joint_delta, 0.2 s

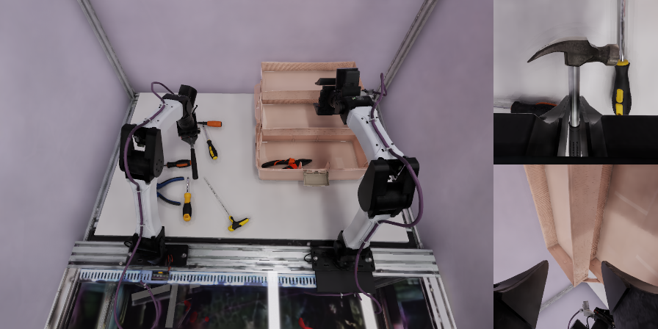R joints 5 99 88 -26 4 92, 505 -232 263, 81 1 -59, -59 -1 -81, 66. L joints -9 122 99 -51 -6 -21, 440 243 68, 29 7 -96, 21 -98 -1, 12. Camera -205 -8 944, 52 2 -85, 3 -100 -1

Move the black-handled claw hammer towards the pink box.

R500500500500500500499 L501486512491504504488
